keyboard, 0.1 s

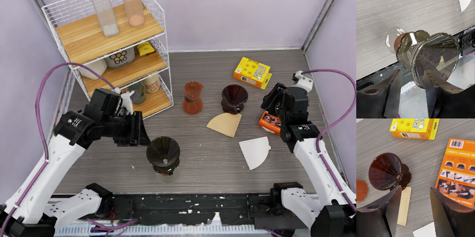R 298 767 507, 9 44 90, 92 31 -24, 43. L -136 722 335, 53 78 32, 85 -48 -23, 30. Camera 958, -3 87 50, 100 4 0

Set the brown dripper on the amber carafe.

R> a3 f7 w9 k3 q1 j2 x1 L> a5 r8
